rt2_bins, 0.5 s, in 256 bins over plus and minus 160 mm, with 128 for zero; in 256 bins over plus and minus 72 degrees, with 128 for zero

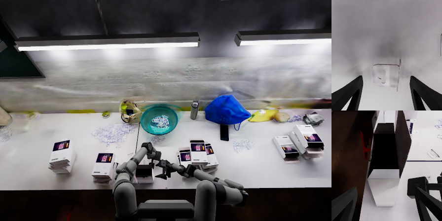R 316 74 175, 0 90 -43, 100 0 -1, 73. L 483 106 16, 14 -2 -99, 18 98 1, 59. Camera -90 -18 1289, 65 2 -76, 0 -100 -3

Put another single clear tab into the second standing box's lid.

0 128 128 128 128 128 128 45 128 128 127 128 128 128 87
